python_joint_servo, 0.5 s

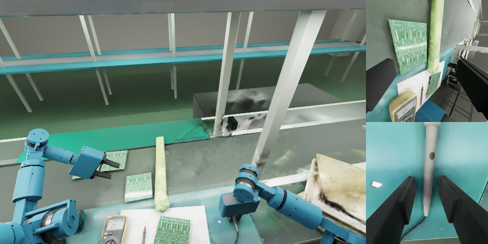R joints 135 -85 27 84 42 -102 -126, 419 -209 15, -1 0 -100, 16 -99 0, 28. L joints -125 -91 73 -79 -45 109 -13, 566 324 139, 14 -77 -62, 12 -61 79, 72. Torso joints 255. Base. Camera 56 -1 773, 81 1 -58, 0 -100 -1
right.servo_j([2.355, -1.492, 0.480, 1.475, 0.736, -1.784, -2.195])
right.gripper.move(0.028)
left.servo_j([-2.175, -1.583, 1.273, -1.374, -0.778, 1.899, -0.233])
left.gripper.move(0.072)
torso.move(0.255)
base.move(0.000, 0.000, 0.000)

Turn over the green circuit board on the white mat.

right.servo_j([2.348, -1.525, 0.611, 1.556, 0.745, -1.876, -1.898])
right.gripper.move(0.051)
